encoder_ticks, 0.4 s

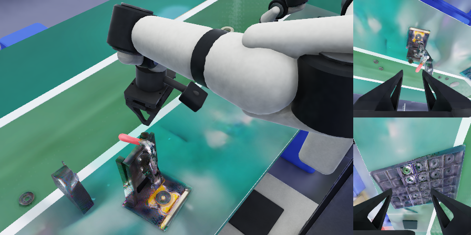R joints -55 73 -75 -140 -6 58 -59, 299 -185 145, -3 0 -100, 100 -2 -3, 89. L joints -73 98 -66 -114 -28 -61 -57, 294 343 291, 7 3 -100, -30 95 1, 44. Camera -41 650 762, 44 -52 -73, -76 -65 0
1426,2873,1197,451,1985,2707,1382,89,1212,3162,1301,750,1729,1353,1399,44

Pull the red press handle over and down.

1428,2876,1198,455,1985,2700,1382,89,1247,3150,1355,819,1526,1224,1604,43
